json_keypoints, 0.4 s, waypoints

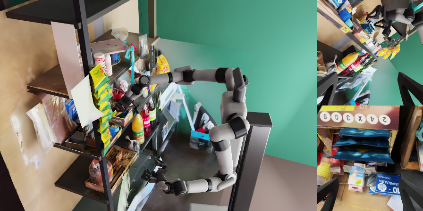R 696 -177 131, 54 -30 -79, 33 93 -14, 81. L 459 194 36, 53 -83 16, -55 -20 81, 81. Base. Camera 287 1333 1197, 9 -82 -56, -99 -11 0
{"right": {"points": [631.6, -140.7, 225.5, 679.4, -224.3, 138.0, 712.5, -130.3, 124.1]}, "left": {"points": [394.7, 294.0, 17.1, 430.9, 184.4, 77.2, 486.7, 204.4, -4.2]}, "base": [0.0, 0.0, 0.000]}

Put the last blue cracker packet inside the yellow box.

{"right": {"points": [608.5, -127.9, 252.7, 654.8, -208.1, 160.8, 691.4, -113.0, 153.1]}, "left": {"points": [394.7, 294.1, 17.0, 431.1, 184.5, 76.7, 486.5, 204.4, -4.0]}}
